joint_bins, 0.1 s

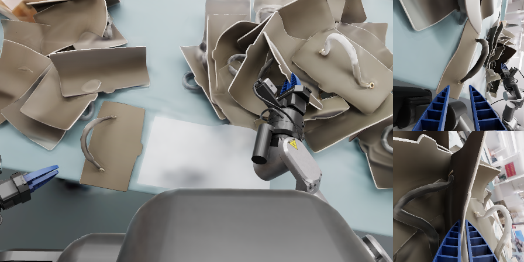R joints -5 -24 27 -107 42 54 -83, 484 -270 138, 90 -26 -36, 18 -53 83, 8. L joints 22 59 -2 -62 -35 -73 -52, 210 408 82, 54 -69 -48, 30 -38 88, 32. Camera 130 1 893, 25 0 -97, 2 -100 0

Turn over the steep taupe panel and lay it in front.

128 127 128 117 123 136 120 0 128 128 128 128 128 128 128 83
